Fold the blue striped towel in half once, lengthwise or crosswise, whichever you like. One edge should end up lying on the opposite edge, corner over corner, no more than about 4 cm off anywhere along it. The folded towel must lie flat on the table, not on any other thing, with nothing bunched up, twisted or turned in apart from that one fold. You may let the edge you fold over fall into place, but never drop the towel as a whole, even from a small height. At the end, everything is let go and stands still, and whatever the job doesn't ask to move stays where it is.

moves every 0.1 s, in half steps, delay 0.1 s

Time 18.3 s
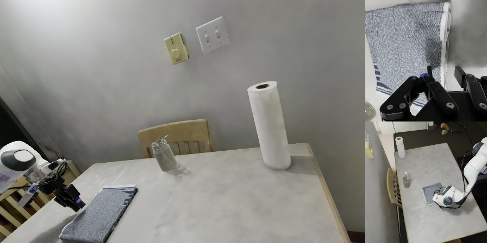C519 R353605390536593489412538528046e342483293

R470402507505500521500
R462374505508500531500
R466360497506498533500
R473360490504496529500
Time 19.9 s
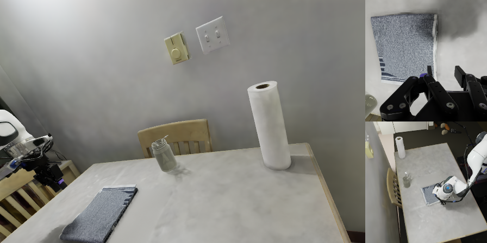C519 R347578391518598494406519529046e348468285

R500504503
R501504502
hold
hold
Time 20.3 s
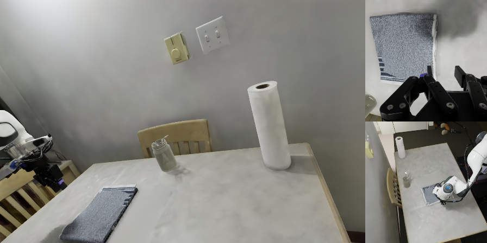C519 R347579391518598494406519529046e348468285

hold
hold
hold
hold
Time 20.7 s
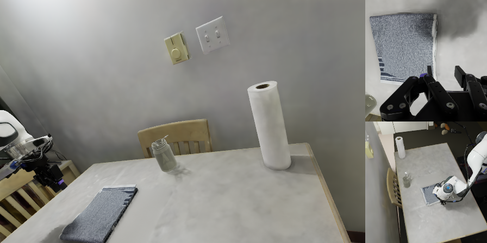C519 R347579391518598494406519529046e348468285

hold
hold
hold
hold
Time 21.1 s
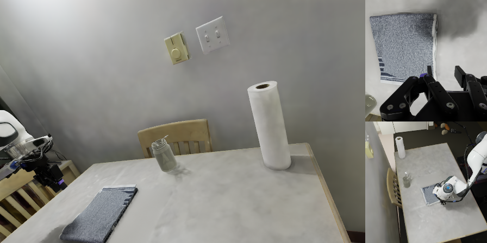C519 R347579391518598494406519529046e348468285

hold
hold
hold
hold
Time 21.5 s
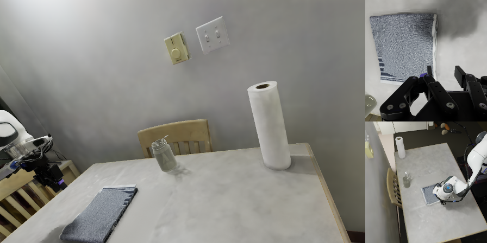C519 R347579391518598494406519529046e348468285

done
